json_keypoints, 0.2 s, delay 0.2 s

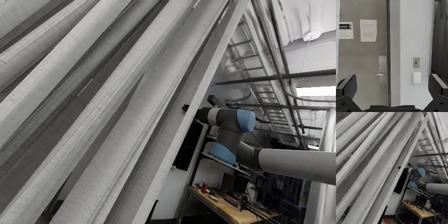R 670 -160 657, 98 -22 0, -22 -98 0, 85. Camera 305 380 486, 66 -73 20, -73 -55 41
{"arm": {"points": [552.8, -134.3, 656.4, 681.3, -109.2, 656.7, 658.6, -211.6, 656.7]}}

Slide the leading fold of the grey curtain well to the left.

{"arm": {"points": [555.0, -95.4, 657.2, 683.4, -69.3, 657.5, 661.4, -171.9, 657.7]}}
